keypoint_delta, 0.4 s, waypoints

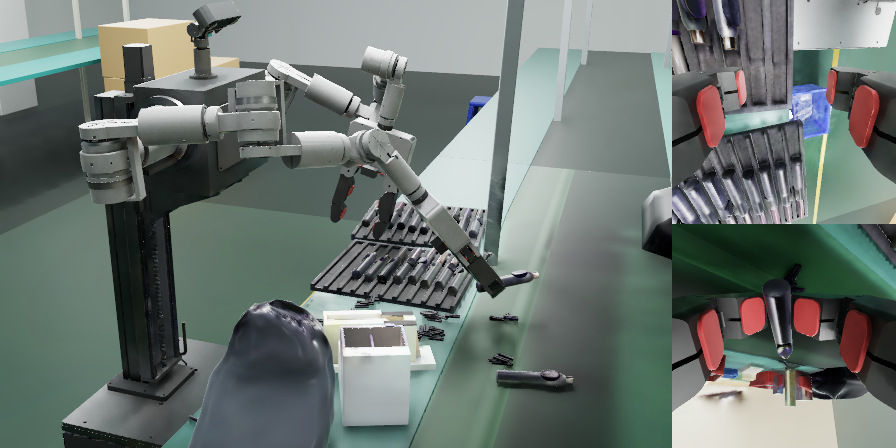R 359 761 1669, 62 78 12, -20 1 98, 3. L 62 760 2085, -24 97 8, -88 -25 40, 106. Camera 852, 0 34 94, 100 0 0

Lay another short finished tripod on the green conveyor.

R521525440494501463507500455 L500500500
